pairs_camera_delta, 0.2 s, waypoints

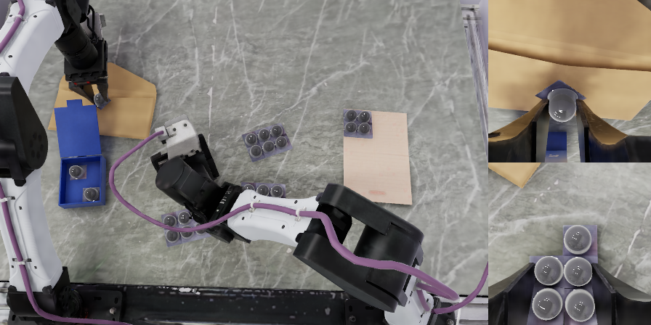R -126 -2 847, -39 -56 74, 89 -42 15, 50. L -308 -145 879, 0 30 95, 99 -11 3, 23. Camera 833, 1 -33 -94

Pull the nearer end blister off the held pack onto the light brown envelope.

R: rotation rx=+0.6 ry=-0.1 rz=+0.4 grip=-5 | L: position x=-5 y=+1 z=+12 rotation rx=+1.2 ry=-0.7 rz=+0.6 grip=-7
